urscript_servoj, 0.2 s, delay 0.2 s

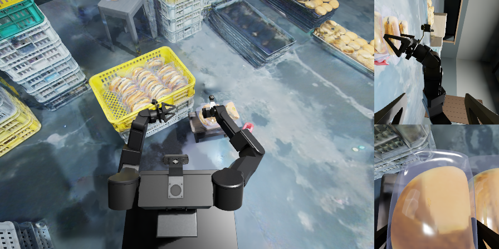R joints -45 31 50 -77 -61 -17 60, 566 -198 289, 42 25 -87, 24 -96 -16, 81. L joints 29 -12 -13 105 107 47 -55, 470 29 481, 31 -94 -13, 10 -10 99, 68. Camera -126 -44 1445, 46 0 -89, -1 -100 0
servoj([-0.7815, 0.5493, 0.8785, -1.3372, -1.0560, -0.2900, 1.0495]) # right
rq_move(47) # right
servoj([0.5114, -0.2152, -0.2222, 1.8260, 1.8642, 0.8121, -0.9573]) # left
rq_move(83) # left

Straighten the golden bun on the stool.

servoj([-0.7841, 0.5515, 0.8771, -1.3269, -1.0596, -0.2806, 1.0500]) # right
rq_move(55) # right
rq_move(81) # left
